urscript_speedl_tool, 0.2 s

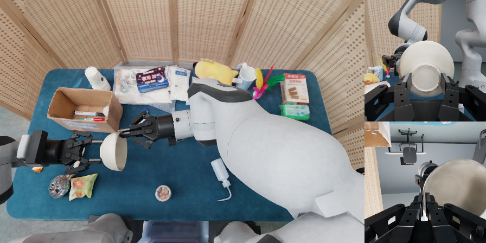R -181 590 188, -99 0 -15, 15 0 -99, 4. L -256 593 130, 100 0 2, 2 0 -100, 45. Camera 861, 0 93 36, 100 0 0

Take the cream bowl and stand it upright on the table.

speedl(in_tool([0.000, -0.002, 0.000, 0.01, 0.01, 0.00]), a=5) # right
rq_move(255) # right
speedl(in_tool([0.000, 0.000, 0.000, 0.00, 0.00, 0.00]), a=5) # left
rq_move(20) # left
